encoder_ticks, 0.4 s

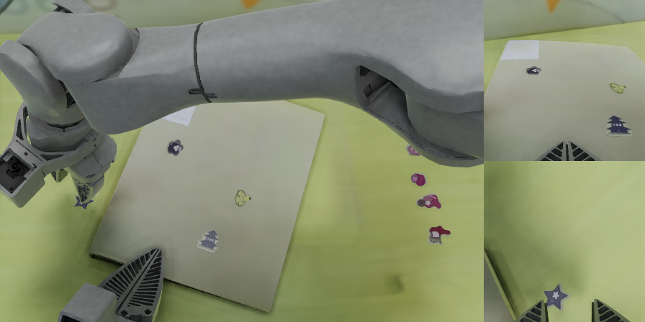R joints 17 14 -106 -68 11 -31 58, 465 253 53, 17 17 -97, 62 74 24, 34. L joints 128 12 -5 -137 -3 12 -19, 362 147 28, 83 -37 -42, -41 -91 0, 0. Camera 34 55 817, 51 -3 -86, -6 -100 0
2236,2203,840,1274,2175,1695,2713,34,3510,2182,1992,492,2016,2184,1837,0

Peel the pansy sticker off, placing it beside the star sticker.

2247,2177,841,1269,2174,1718,2735,35,3510,2182,1992,492,2016,2184,1837,0
